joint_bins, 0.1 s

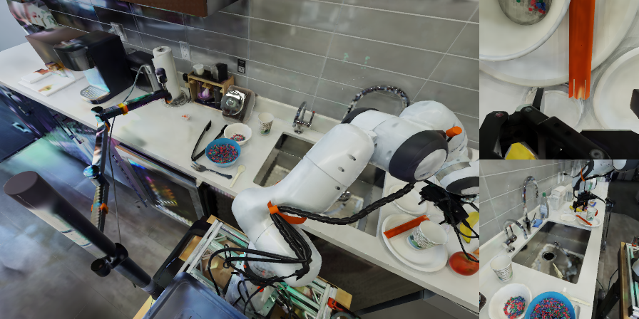R joints -23 43 -23 -92 23 132 -17, 509 -475 245, 1 -1 -100, 64 77 0, 88. Camera -223 -43 1052, 55 34 -76, 52 -86 0

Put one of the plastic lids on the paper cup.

127 135 129 135 130 143 127 254
